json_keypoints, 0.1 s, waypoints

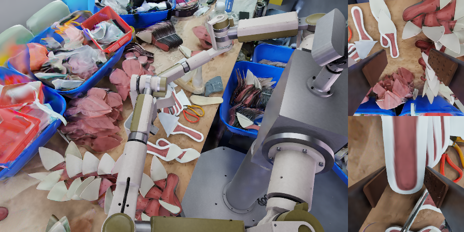R 524 -131 37, -19 -22 -96, -88 -40 27, 55. L 463 167 280, 0 0 -100, 5 100 0, 69. Camera 175 547 1073, 24 -53 -81, -91 -41 0
{"right": {"points": [546.8, -104.6, 151.7, 556.7, -116.5, 27.0, 491.2, -146.5, 47.1]}, "left": {"points": [463.0, 167.3, 399.6, 465.3, 211.2, 279.5, 461.0, 122.8, 279.7]}}

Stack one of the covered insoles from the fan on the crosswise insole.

{"right": {"points": [546.4, -105.5, 174.4, 544.6, -123.8, 53.7, 504.5, -142.0, 65.6]}, "left": {"points": [463.0, 167.1, 399.4, 465.4, 210.9, 279.3, 461.0, 122.6, 279.6]}}
